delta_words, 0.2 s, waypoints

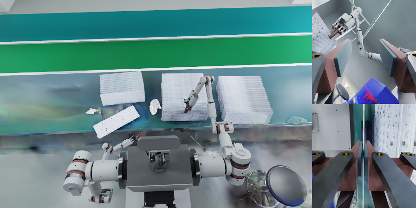R 227 1277 657, -26 93 -25, -1 26 97, 3. L -84 1260 472, 83 -48 28, -21 -74 -64, 42. Camera 1432, 0 87 49, 100 0 0

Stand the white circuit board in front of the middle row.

R right 1 down 8 away 2 tipaway 0 close 3 L right 0 open 1
